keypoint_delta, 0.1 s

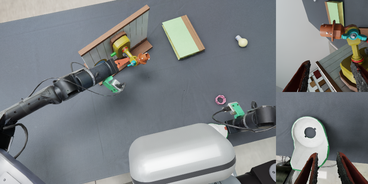R 385 924 97, -12 99 -2, 96 12 24, 22. L -57 751 325, 70 43 57, -55 83 5, 51. Camera 1029, 0 96 27, 100 0 0

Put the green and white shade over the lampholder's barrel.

R500500500504501501496500498 L500500500502496500498503500
